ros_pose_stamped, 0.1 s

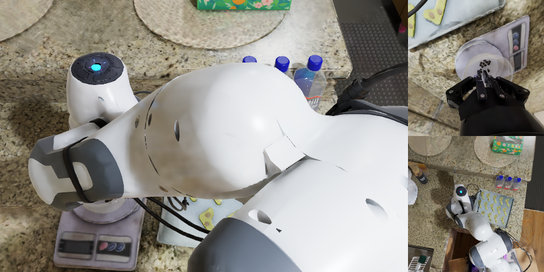R 579 187 48, 12 12 -99, -64 77 1, 13. Camera 90 180 812, 55 -24 -80, -37 -93 2
pose: {position: {x: 0.5785, y: 0.1870, z: 0.0485}, orientation: {x: -0.341, y: 0.936, z: 0.035, w: 0.078}}
gripper: {position: 0.0126}

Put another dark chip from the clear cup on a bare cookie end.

pose: {position: {x: 0.5786, y: 0.1868, z: 0.0488}, orientation: {x: -0.343, y: 0.936, z: 0.033, w: 0.078}}
gripper: {position: 0.0127}
